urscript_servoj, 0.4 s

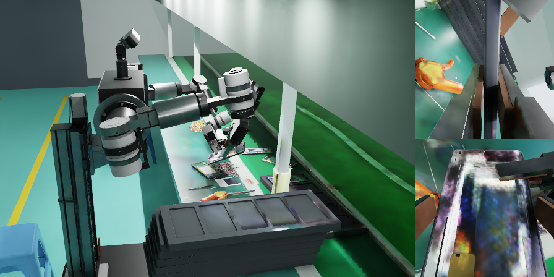R joints 10 96 -3 -67 -51 -85 81, 403 -31 183, -41 23 -88, 20 97 16, 74. L joints 3 65 26 -102 131 24 88, 374 5 152, -4 -100 -9, -45 -6 89, 8. Camera 84 -1769 878, 13 93 -34, 99 -14 0
servoj([0.1795, 1.6681, -0.0553, -1.1703, -0.8941, -1.4752, 1.4052]) # right
rq_move(0) # right
servoj([0.0479, 1.1323, 0.4600, -1.7805, 2.2917, 0.4249, 1.5305]) # left
rq_move(228) # left

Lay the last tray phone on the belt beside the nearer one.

servoj([0.2383, 1.6196, -0.0358, -1.2625, -0.8512, -1.4749, 1.4603]) # right
rq_move(255) # left
